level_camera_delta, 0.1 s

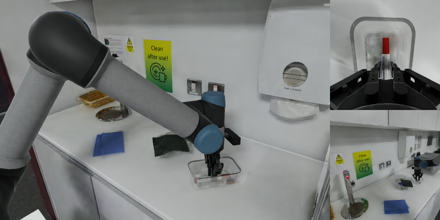R 154 546 631, 2 99 -12, 17 -13 -98, 22. Camera 573, -1 41 91, 100 3 0

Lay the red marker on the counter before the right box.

R500500500500500500498
